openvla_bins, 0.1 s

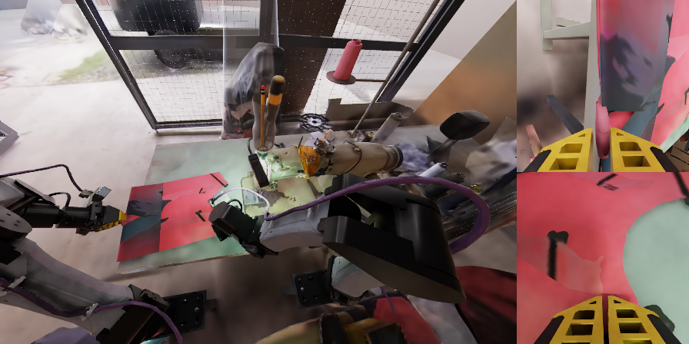R -131 157 559, -57 -1 82, 74 -44 51, 0. L -453 155 529, 52 28 80, 78 -53 -33, 8. Camera 561, 5 -60 -80

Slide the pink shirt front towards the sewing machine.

128 128 128 128 128 128 1 128 128 128 128 128 128 0
